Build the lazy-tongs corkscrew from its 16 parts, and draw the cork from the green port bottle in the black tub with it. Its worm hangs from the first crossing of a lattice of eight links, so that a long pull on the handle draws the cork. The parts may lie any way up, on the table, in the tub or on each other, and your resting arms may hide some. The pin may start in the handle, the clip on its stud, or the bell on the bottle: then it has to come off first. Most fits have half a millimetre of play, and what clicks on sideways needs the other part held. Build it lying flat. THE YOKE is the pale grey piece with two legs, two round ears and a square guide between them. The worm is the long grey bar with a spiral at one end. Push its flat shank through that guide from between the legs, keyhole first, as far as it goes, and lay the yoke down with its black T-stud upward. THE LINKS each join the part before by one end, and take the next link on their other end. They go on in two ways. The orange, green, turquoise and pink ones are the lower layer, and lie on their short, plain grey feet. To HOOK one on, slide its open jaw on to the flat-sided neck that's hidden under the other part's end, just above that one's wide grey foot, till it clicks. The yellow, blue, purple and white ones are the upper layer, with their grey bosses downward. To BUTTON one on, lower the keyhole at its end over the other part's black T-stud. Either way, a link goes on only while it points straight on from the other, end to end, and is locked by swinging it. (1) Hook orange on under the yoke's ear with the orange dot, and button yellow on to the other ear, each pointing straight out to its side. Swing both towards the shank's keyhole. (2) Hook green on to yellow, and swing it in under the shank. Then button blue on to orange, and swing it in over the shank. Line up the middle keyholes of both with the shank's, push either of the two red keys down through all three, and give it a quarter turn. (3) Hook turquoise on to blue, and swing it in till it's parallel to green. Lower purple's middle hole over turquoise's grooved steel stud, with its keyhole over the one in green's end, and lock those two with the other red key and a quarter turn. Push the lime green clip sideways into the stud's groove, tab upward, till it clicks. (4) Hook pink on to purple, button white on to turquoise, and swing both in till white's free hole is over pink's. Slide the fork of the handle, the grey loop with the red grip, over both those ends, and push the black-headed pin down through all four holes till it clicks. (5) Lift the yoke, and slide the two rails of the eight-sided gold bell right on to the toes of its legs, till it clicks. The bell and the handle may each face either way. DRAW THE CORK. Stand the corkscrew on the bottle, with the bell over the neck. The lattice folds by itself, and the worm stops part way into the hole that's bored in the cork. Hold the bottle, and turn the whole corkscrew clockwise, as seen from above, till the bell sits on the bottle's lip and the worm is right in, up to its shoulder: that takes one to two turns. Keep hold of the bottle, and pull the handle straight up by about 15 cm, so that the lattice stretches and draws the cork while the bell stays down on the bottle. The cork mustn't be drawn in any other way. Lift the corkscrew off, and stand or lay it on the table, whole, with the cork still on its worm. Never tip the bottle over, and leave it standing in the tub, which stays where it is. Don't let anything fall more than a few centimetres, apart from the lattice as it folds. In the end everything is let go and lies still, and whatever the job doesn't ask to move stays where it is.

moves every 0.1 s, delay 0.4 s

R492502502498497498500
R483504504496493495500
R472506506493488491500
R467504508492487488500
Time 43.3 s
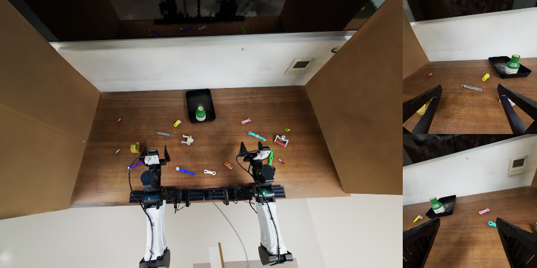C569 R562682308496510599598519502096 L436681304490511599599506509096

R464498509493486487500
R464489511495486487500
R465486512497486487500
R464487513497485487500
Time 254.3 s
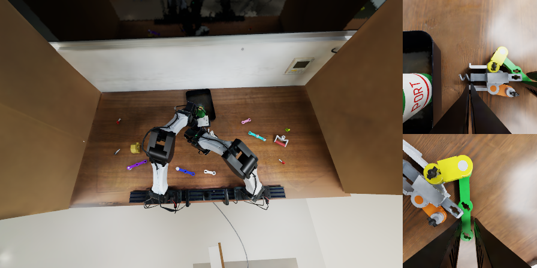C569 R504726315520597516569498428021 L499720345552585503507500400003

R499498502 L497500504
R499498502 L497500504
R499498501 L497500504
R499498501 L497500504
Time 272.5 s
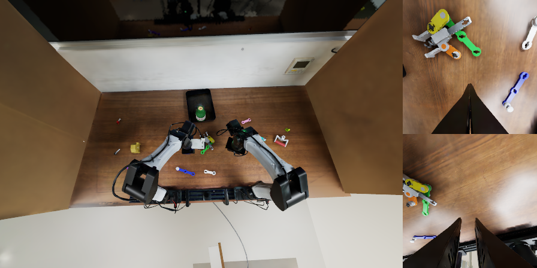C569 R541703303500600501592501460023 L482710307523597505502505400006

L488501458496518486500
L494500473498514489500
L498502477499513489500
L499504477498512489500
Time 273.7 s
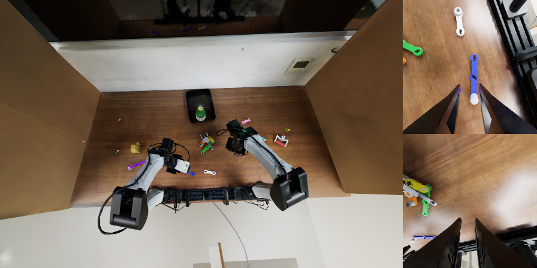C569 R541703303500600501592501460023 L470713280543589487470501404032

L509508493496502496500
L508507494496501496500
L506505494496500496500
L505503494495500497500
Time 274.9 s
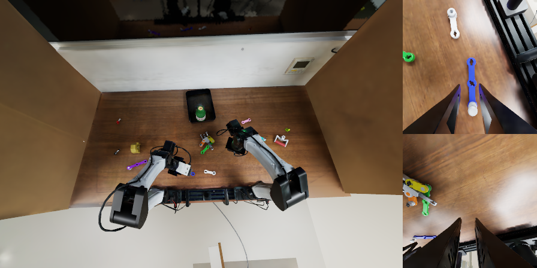C569 R541703303500600501592501460023 L472717277546588486467502406032

hold
hold
L504505498499499499500
L510510495
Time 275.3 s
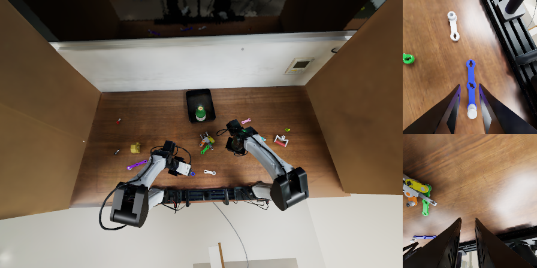C569 R541703303500600501592501460023 L472717277547587484467501406032

L512514493
L510513492497498499500
L507511494497497499500
L506509495498498499500
L504506497
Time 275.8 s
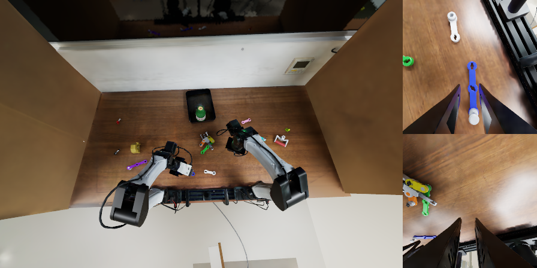C569 R541703303500600501592501460023 L475719277548587485466502406032

L503506497
L504506498
L504507497
L503505497
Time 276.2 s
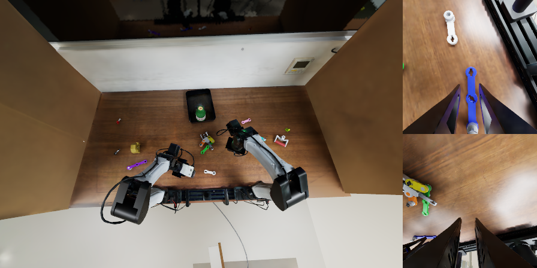C569 R541703303500600501592501460023 L477723275549586484467501405032

L502505497
L502504498
L501503499
L500502499
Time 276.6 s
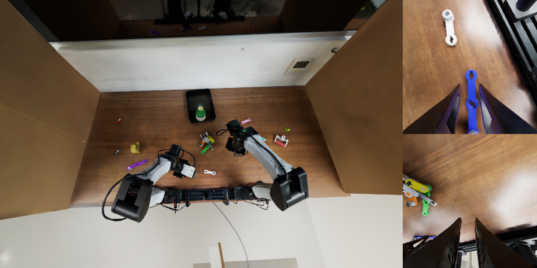C569 R541703303500600501592501460023 L478725275549586484467501405032

hold
hold
hold
L500501499500499500467
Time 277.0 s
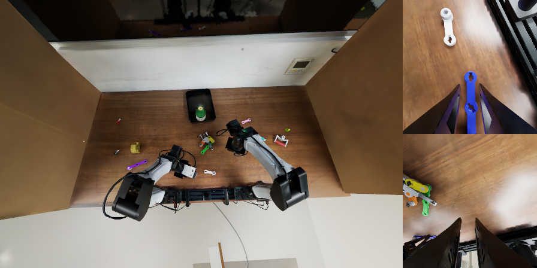C569 R541703303500600501592501460023 L479726274549586484468501405032

L500501500500499500467
L500500500500500501488
L499500500500500501488
L499500500500500501488
hold
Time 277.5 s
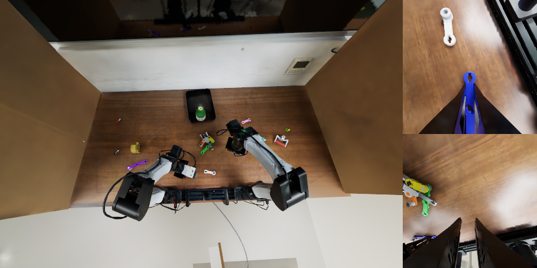C569 R541703303500600501592501460023 L479726274549585484468501405013

hold
R498497501503502504500 L499492500
R496494503505503507500 L499484500
R492488503509505513500 L500470504
R490485504512507517500 L503458511505500499490
R490485500512508519500 L505455516507500498490
R489487498511508520500 L505457516507500498490
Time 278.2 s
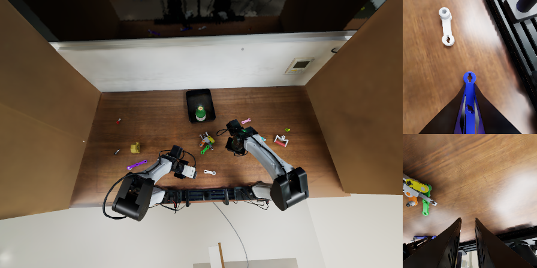C569 R541702303499600501592502460023 L479725273549586482469498405013

R489488498510508520500 L507466520502496497490
R488489498509508521500 L510473526498493495490
R488489498509508521500 L514475532493488494490
R488489497509508521500 L516474534488485492490
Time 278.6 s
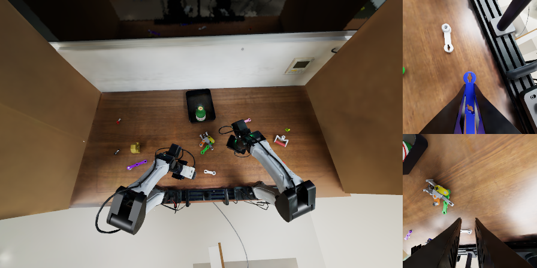C569 R538696307482597518587524457023 L478715271548586480469496405013

R488489497509508521500 L518471537486483491490
R489489497509508521500 L519470538485482490490
R489490497508508521500 L519470537485482490490
R488491496507507521500 L519470537484482490490
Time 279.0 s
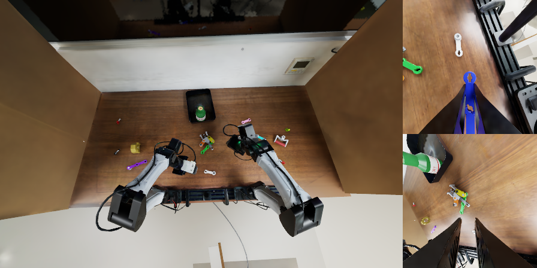C569 R534690309464587535575549456023 L480708277550584479474491404013

R489491497507507521500 L519470537484482490490
R489492497507507521500 L519470538484481490490
R490493497507508521507 L518469538484481490490
R489494496506507521507 L518469538483481490490
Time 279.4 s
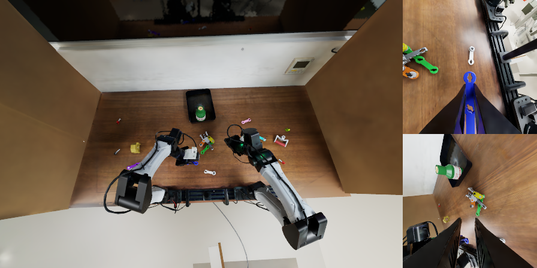C569 R530684311450570552559571461023 L485702287559576474490475404013

R489495497506507521500 L518469538483481490490
R491495498506508520500 L517469537482481490490
R493497499505509520500 L517468537482481490490
R495497501505510519500 L517469538482481490490
